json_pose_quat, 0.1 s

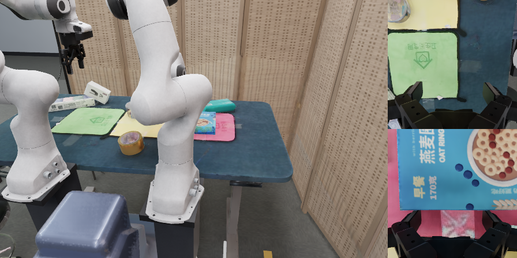R 484 -183 35, 4 -16 -99, -100 -8 -2, 85. L 330 260 308, -2 1 -100, -100 -4 2, 85. Camera -664 -423 636, 86 15 -49, 17 -99 0
{"right": {"position": [0.484, -0.183, 0.035], "rotation": [0.048, 0.733, -0.675, 0.069], "gripper": 0.085}, "left": {"position": [0.330, 0.260, 0.308], "rotation": [0.004, 0.719, -0.694, -0.011], "gripper": 0.085}}

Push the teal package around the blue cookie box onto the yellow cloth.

{"right": {"position": [0.497, -0.202, 0.026], "rotation": [0.065, 0.676, -0.732, 0.056]}}
